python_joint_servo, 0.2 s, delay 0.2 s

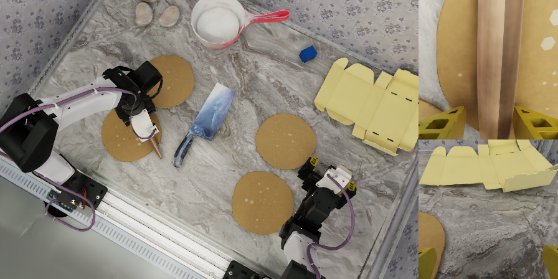R joints -1 89 20 42 7 1, 375 -332 68, 89 -14 -44, -13 -99 5, 93. L joints -17 96 56 -49 0 107, 268 235 24, 0 1 -100, -85 53 0, 39. Camera 104 -94 1062, 18 10 -98, 48 -88 0
right.servo_j([-0.020, 1.546, 0.353, 0.739, 0.124, 0.012])
right.gripper.move(0.093)
left.servo_j([-0.291, 1.682, 0.979, -0.859, 0.000, 1.874])
left.gripper.move(0.039)

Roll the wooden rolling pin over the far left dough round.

left.servo_j([-0.299, 1.708, 1.003, -0.861, 0.007, 1.867])
left.gripper.move(0.038)
